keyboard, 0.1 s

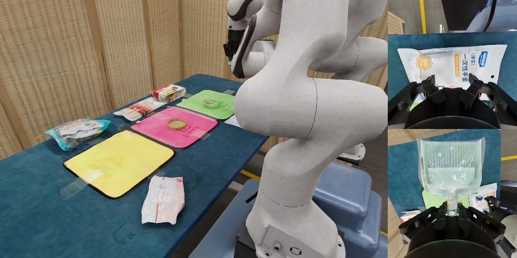R 199 322 1211, 0 100 0, 69 0 -72, 23. L 281 508 1003, 0 100 2, -60 1 -80, 85. Camera 520, 0 50 86, 100 0 0

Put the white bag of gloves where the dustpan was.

R> x23 L> s1
